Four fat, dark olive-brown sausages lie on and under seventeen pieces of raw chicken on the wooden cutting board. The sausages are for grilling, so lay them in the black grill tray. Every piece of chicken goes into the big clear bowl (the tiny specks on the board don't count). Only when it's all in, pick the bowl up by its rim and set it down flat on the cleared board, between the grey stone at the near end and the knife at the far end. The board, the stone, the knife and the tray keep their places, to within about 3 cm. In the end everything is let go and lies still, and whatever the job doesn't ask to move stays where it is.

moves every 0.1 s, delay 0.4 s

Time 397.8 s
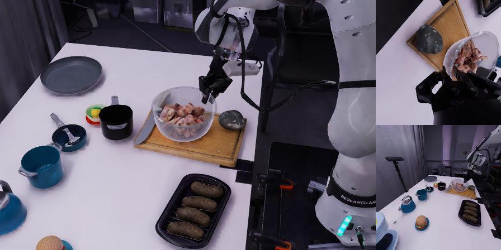C542 R517721527470594481422465448031e568580458

R516418496497501499500
R513415491496502498500
R511438488496502497500
R511461487496502497500
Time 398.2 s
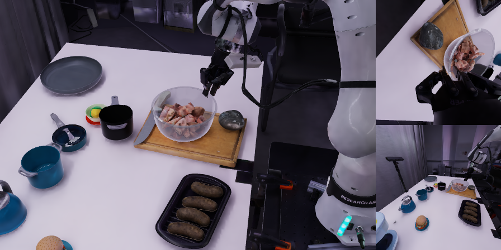C542 R519711532469593483423465446031e571576455

R512483487496502496500
R513495487496502496500
R513499487496502495500
R512498488497502496500
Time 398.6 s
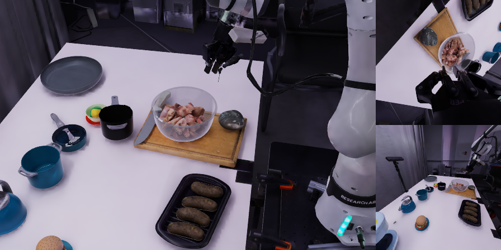C542 R519691533467593483424463446031e576570449

R510496490497501497500
R506494492
R503494495
R501495497
